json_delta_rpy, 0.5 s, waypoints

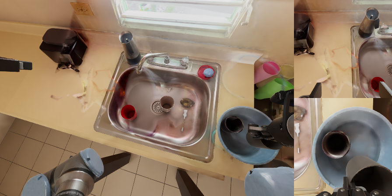R 371 -368 339, 0 -5 -100, 0 -100 5, 5. L 371 364 569, 49 1 -87, 0 -100 -1, 88. Camera 268 -69 823, 29 20 -94, 25 -96 -12

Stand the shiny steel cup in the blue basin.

{"right": {"position": {"x": 13.2, "y": -57.4, "z": -14.9}, "rotation": {"roll": 0.0, "pitch": -0.3, "yaw": 0.0}, "grip": 0.00}}
